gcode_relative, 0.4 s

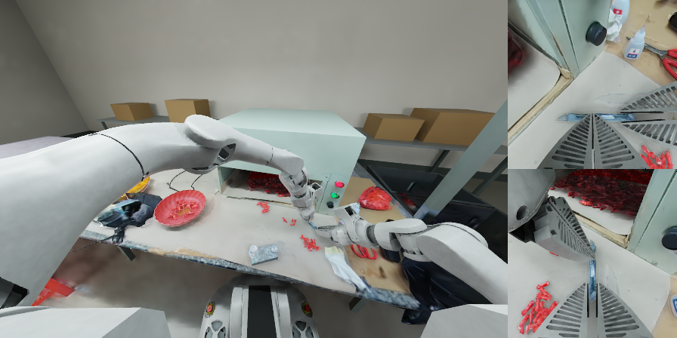R 310 -281 20, 61 29 -74, 42 -91 0, 13. L 363 -248 27, 20 -39 -90, -90 -43 -2, 0. Base. Camera -119 25 594, 87 0 -50, 0 -100 0

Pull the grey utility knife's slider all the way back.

T1 G91 G1 X-0.1 Y0.6 Z0.2 A0.0 B0.0 C0.0 S0.0
T2 G91 G1 X-12.3 Y-5.8 Z0.9 A0.2 B-0.6 C0.0 S0.0
